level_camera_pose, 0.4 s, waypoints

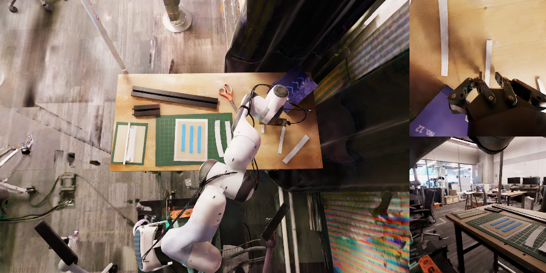R 344 1290 432, -1 100 -2, -99 -1 12, 37. Camera 1308, 0 97 24, 100 0 0
R586823358499600498401499512037

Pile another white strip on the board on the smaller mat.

R586826358500600499401500512037
